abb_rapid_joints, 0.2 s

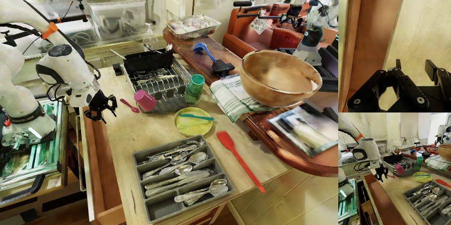R joints -17 -16 -7 -170 15 165 34, 340 -144 72, 21 2 -98, 93 30 21, 45. Camera 402 -756 655, 24 67 -70, 94 -34 0
MoveAbsJ [-17.4,-15.9,-6.6,-169.9,15.3,164.9,33.8], vmax, fine, tool0;
g_MoveTo 44.5;

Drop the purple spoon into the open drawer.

MoveAbsJ [-23.2,-17.7,8.0,-171.7,5.7,168.1,48.4], vmax, fine, tool0;
g_MoveTo 43.7;
